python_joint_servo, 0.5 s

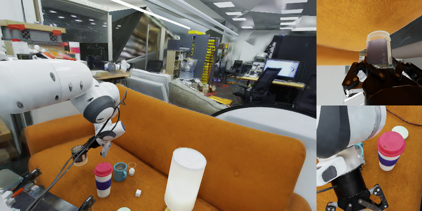R joints -11 88 32 -73 20 128 -130, 525 315 140, -37 73 -58, -91 -40 8, 84. Camera -60 -426 791, 88 34 -34, 38 -92 8
arm.servo_j([-0.188, 1.533, 0.550, -1.278, 0.354, 2.229, -2.263])
arm.gripper.move(0.084)

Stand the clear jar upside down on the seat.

arm.servo_j([-0.168, 1.712, 0.574, -1.121, 0.437, 2.250, -2.376])
arm.gripper.move(0.044)
